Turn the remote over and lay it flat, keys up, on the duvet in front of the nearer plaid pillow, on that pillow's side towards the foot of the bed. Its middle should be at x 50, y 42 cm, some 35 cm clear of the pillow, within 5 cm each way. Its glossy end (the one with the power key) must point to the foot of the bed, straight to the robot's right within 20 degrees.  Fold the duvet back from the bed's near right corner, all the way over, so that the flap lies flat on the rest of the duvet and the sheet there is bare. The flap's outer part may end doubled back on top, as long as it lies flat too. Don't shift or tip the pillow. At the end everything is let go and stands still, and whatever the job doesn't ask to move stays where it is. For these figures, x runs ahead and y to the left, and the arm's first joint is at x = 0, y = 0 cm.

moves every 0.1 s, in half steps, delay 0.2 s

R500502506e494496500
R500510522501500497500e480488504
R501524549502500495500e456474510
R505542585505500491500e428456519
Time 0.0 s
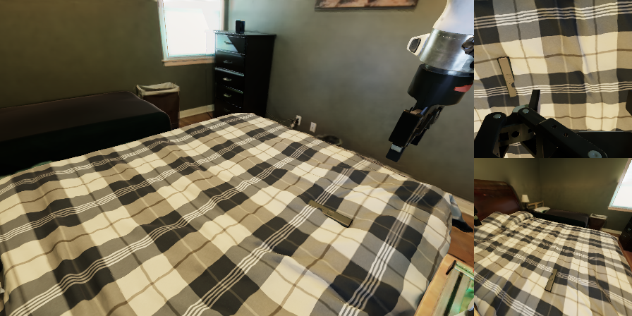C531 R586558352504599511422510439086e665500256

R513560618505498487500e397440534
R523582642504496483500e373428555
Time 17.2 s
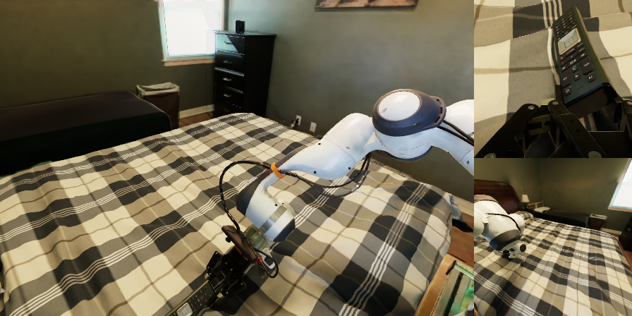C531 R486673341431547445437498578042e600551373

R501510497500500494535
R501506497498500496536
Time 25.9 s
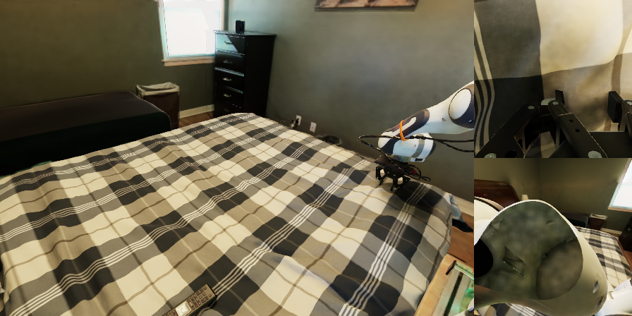C531 R686670467500600497437502577043e657538375

R503506518506500500460
R502502516504500500460
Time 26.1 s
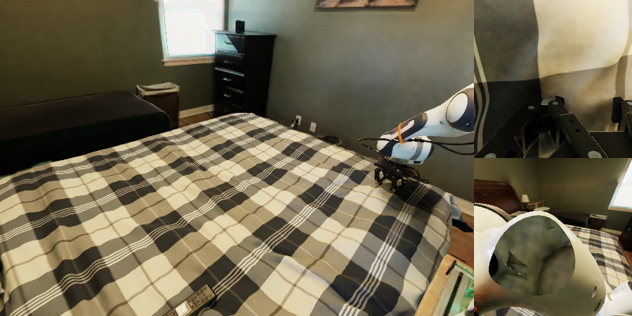C531 R686672468500600497437502577040e657540375

R501502513504502500470
R504502509504502500480
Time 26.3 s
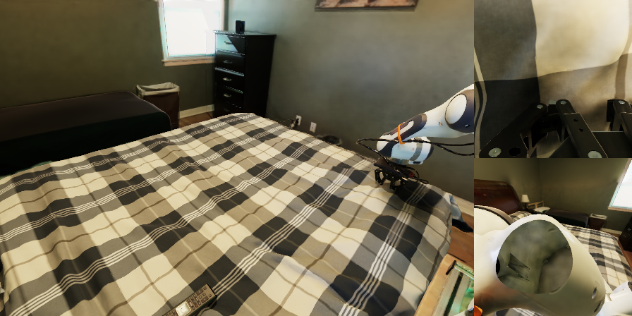C531 R686672469500600498437502577020e657541376

R506502504504502500486
R506502504504502500488
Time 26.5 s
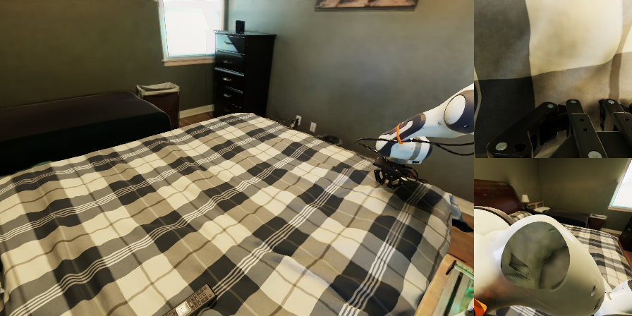C531 R686672469500600498436501577013e657541376

R506502504504502500488
R508488503504502500488
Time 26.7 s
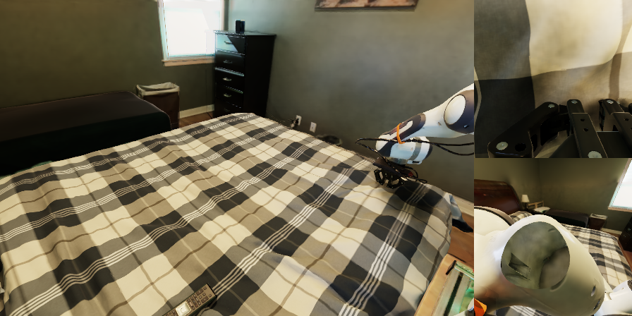C531 R686672469500600498437501577013e657541376

R510472504
R510444502
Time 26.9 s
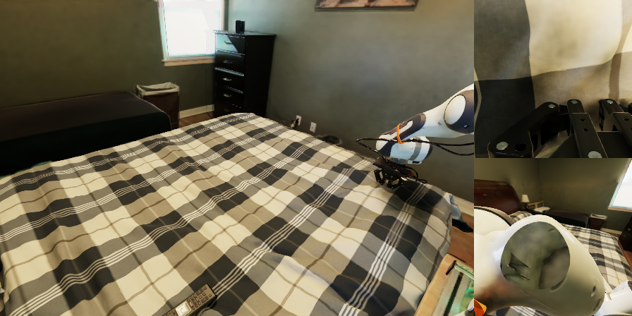C531 R686672469499600498437501578012e657541376

R509414501
R503388497
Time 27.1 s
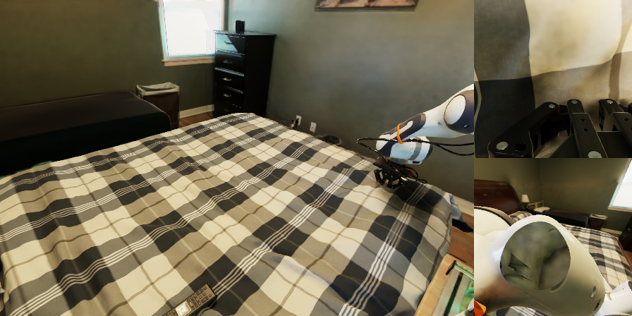C531 R686672469499600498437501578012e657541376

R496372491
R484366483
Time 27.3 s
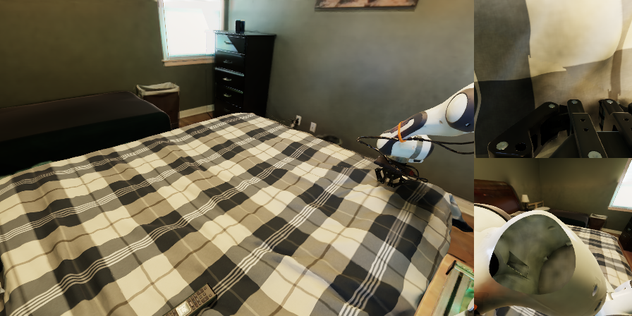C531 R687668470499600499437500578012e657538375

R474368479
R463374474
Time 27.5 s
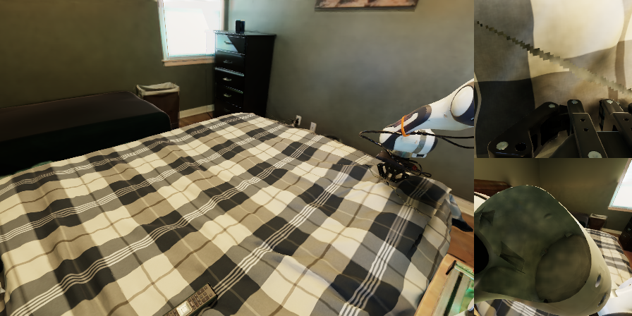C531 R687662470499600500438500578012e656534374

R455380469
R444384465
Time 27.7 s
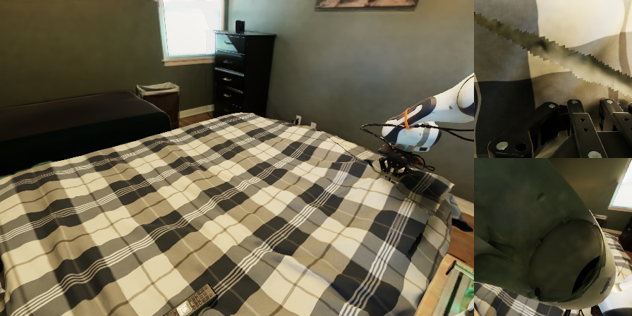C531 R685653470499600500437499578012e655527371

R438388461
R428394458
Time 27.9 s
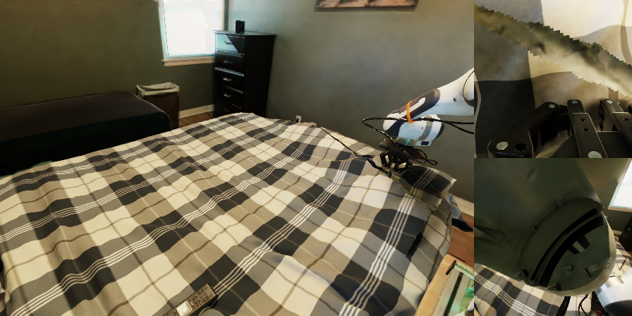C531 R683648469499600501437499578012e654523369

R421400455
R415408451
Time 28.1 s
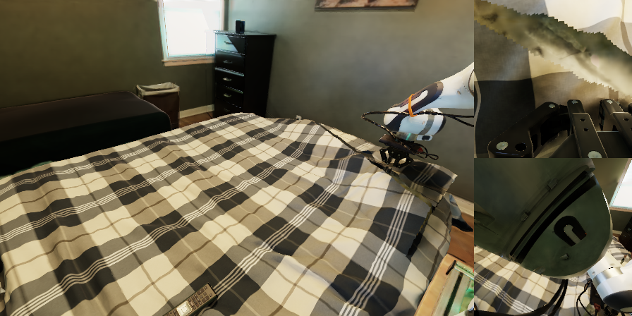C531 R680641468499600501437499577012e652518367

R407416448
R401424446
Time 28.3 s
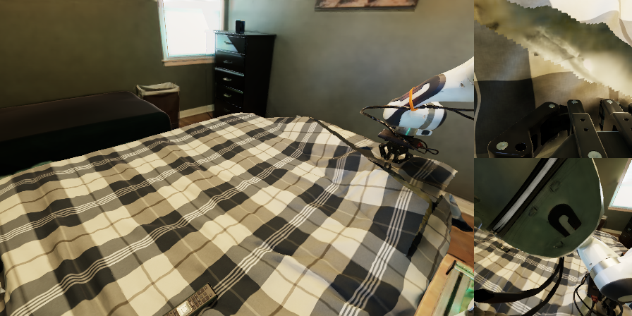C531 R674634467499600502437498577012e649513363

R396432444
R391442442
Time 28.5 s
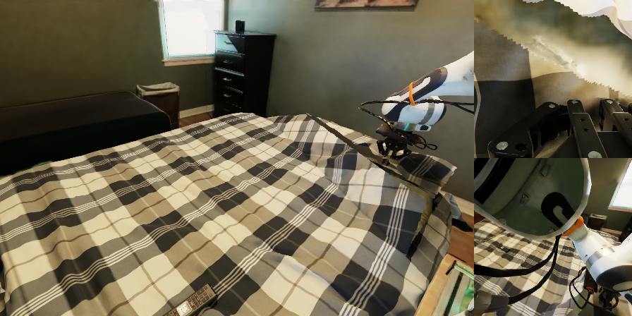C531 R669629466499600502437498577012e647509361

R388452440
R387464441495502498490
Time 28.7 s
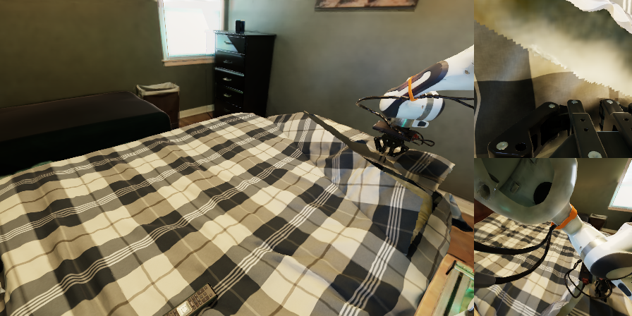C531 R663625464499600502437498577012e644505358

R384474440495502498490
R385484442495502498490
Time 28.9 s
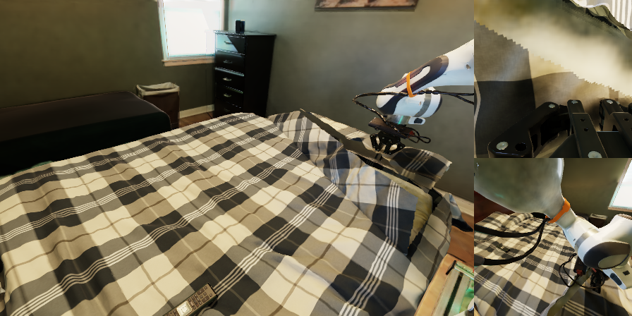C531 R658623462499600502437497577012e642503356

R387494441495500498490
R392506443494500496490
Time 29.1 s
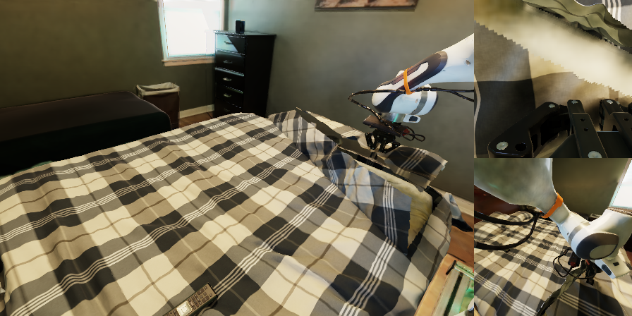C531 R648620460498600502437497578012e639500353

R396514444496500495490
R401524446498500494490
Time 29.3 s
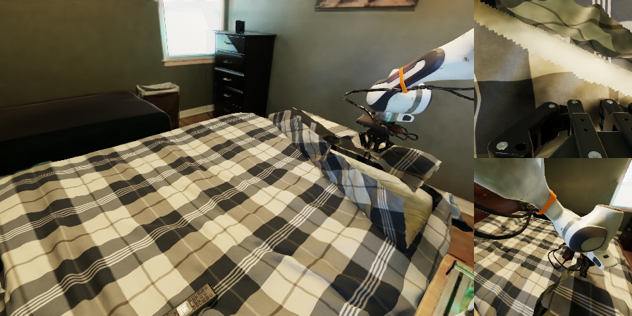C531 R642620458497600501437497578012e638499352

R407530448498502494490
R412538450500502494490
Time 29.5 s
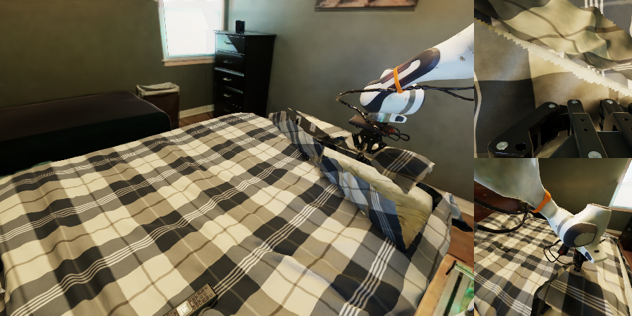C531 R632621456497600500437498577012e635498351

R419544452500502494490
R424550454500500494490
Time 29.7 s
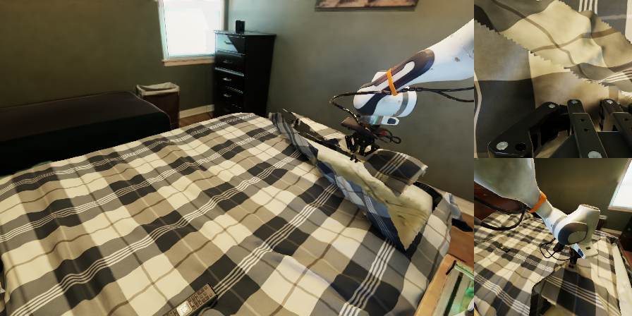C531 R625623454497600500437498578012e633498351

R427556455498500494490
R431564455498500494490
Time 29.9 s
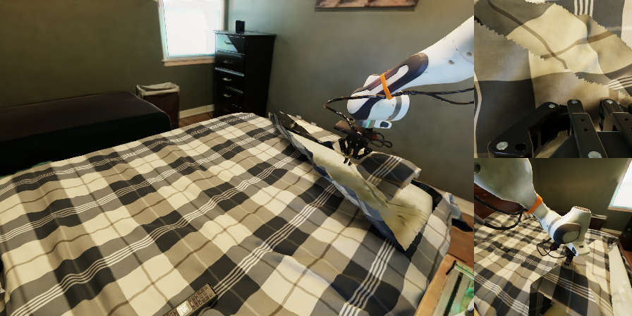C531 R618627452497600501437498578012e631498351

R436570455498500494490
R441576457498500494490
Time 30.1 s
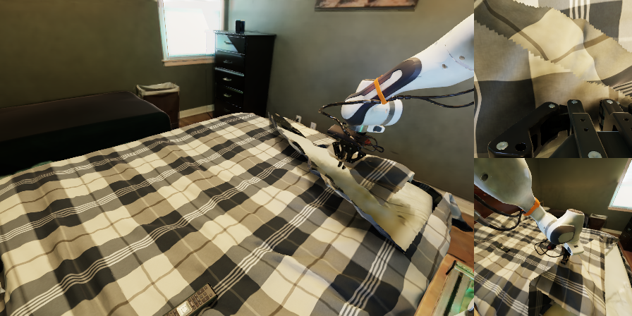C531 R614630451497600501437497578012e630499352

R446580460498500494490
R453586461498500494490
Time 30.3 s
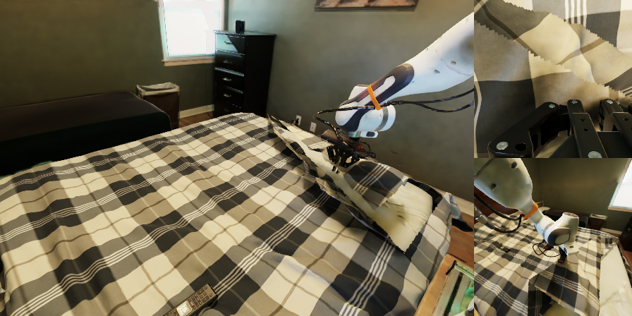C531 R608636449497600501437497578012e628502355

R460588462497500493490
R470584465497500493490
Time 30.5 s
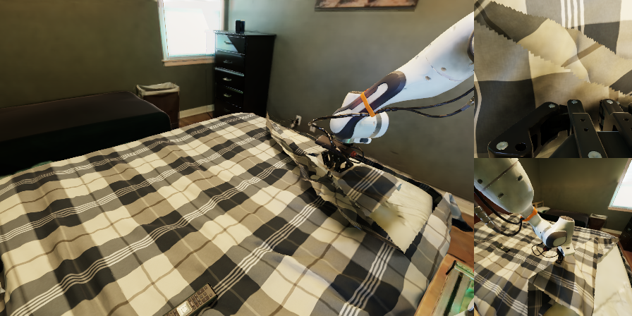C531 R605640448497600501437497578012e626503356

R478578468497500493490
R487562469495500493490
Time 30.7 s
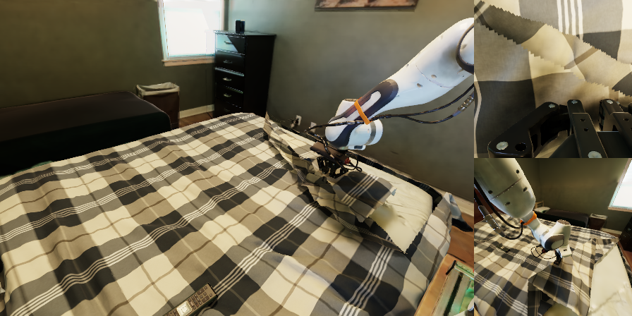C531 R600648447497600501437497578012e624507360

R492550471495500493490
R500534474495500493490
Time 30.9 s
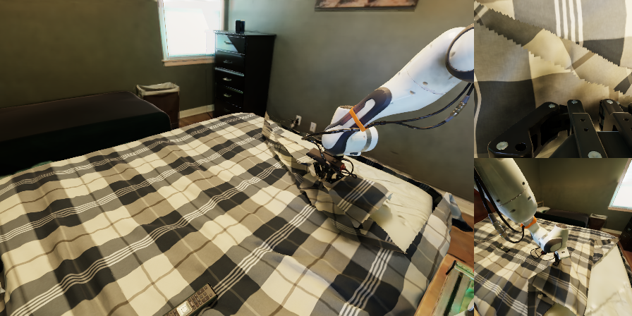C531 R599652447497600502437497578012e623509361

R504526474495500493490
R507520475495500493540
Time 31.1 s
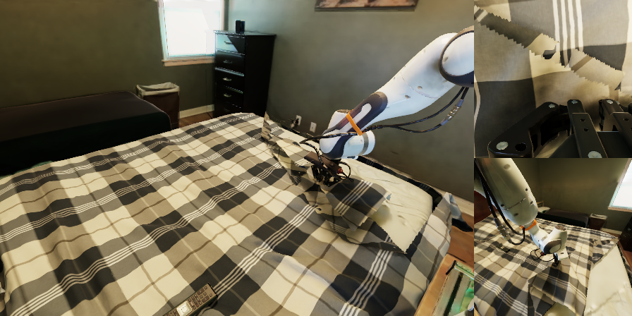C531 R597656446497600501437497577012e622511363

R510516476498500494540
R512514476498500494538
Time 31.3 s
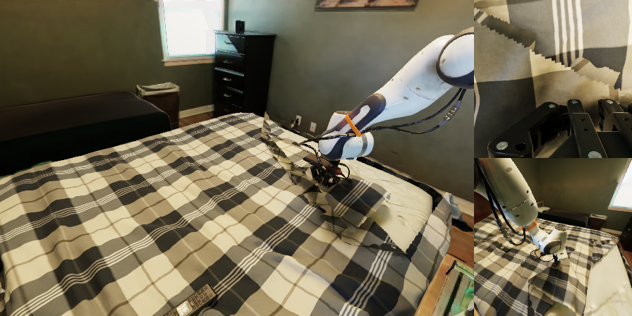C531 R597657446497600501437497577013e622512364

R509508479498500494529
R504478483498500496540
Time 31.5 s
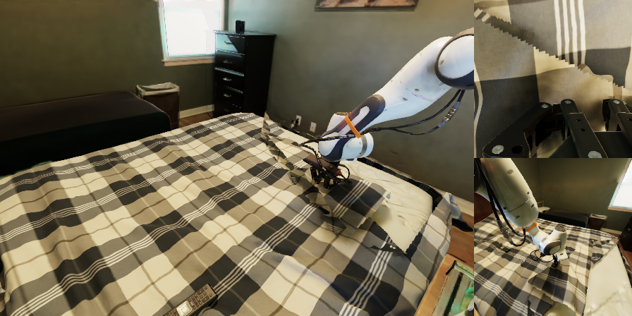C531 R598658445497600500437498578027e622512364

R498450484500500496540
R498404484498500496535
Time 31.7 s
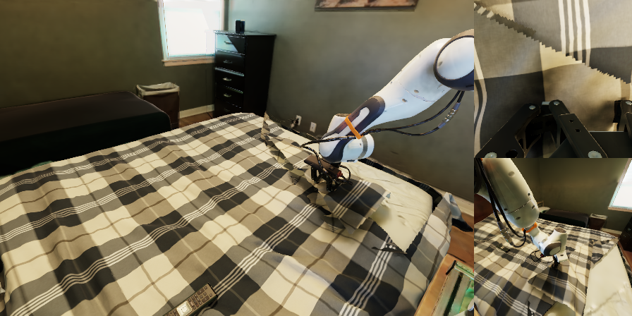C531 R599659445498600500437499578046e622513364

R499364481498500496526
R498336475497500497517
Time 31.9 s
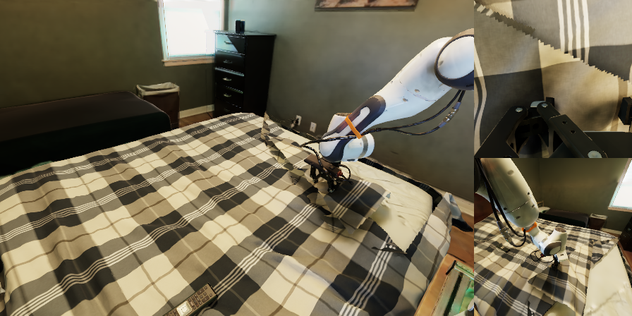C531 R599656446498600501437498578068e622511363

R498324468497500497508
R497370462
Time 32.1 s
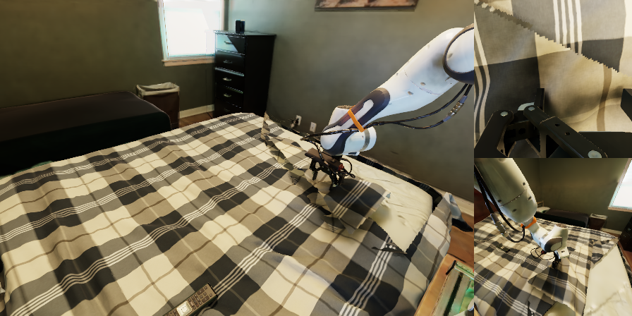C531 R599646448499600502437498578086e623506359

R498422460
R498470460494502500500
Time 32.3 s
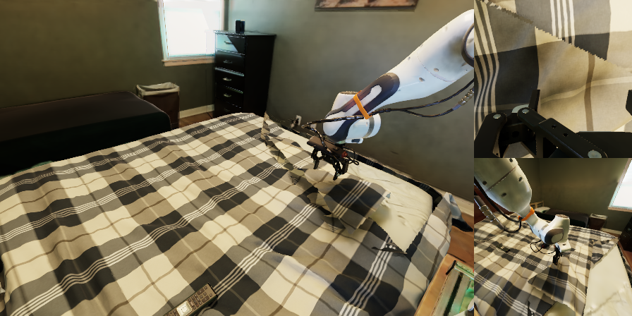C531 R599633448499600502437498577086e624501353

R498496464494502500500
R498502475
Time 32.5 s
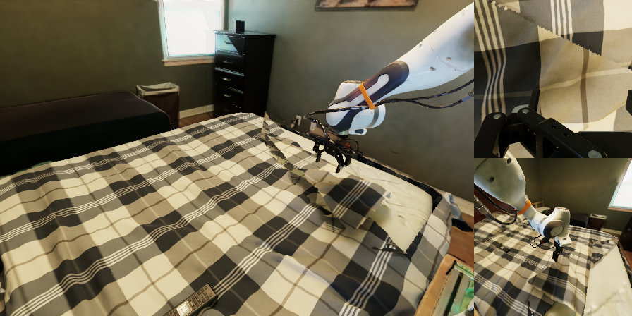C531 R599629447500600502437498577086e624498350

R496496486
R498490496
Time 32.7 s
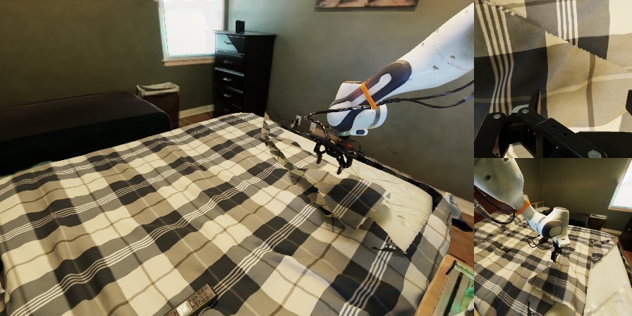C531 R599630444500600501437499577086e625498350

R498490501
R499492503
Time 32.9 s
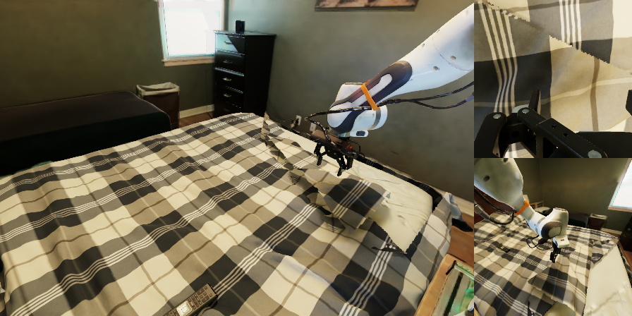C531 R599630443500600500437500578086e625497349

hold
hold
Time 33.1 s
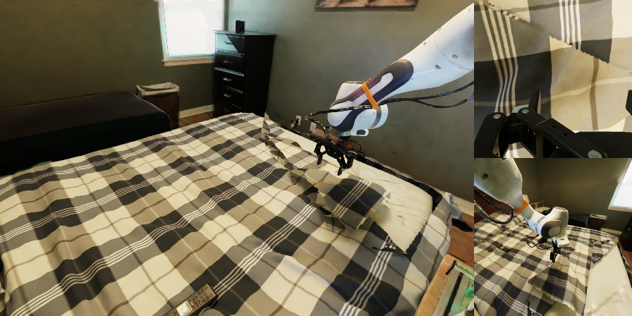C531 R599629443500600500437500578086e625497349

hold
hold
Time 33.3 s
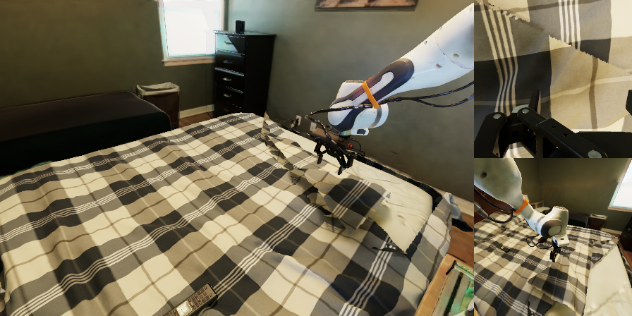C531 R599629443499600500437500578086e625497349

hold
hold
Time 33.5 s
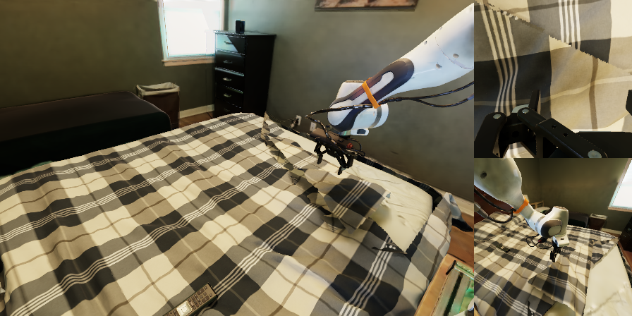C531 R599629443499600500437500578086e625497349

hold
hold
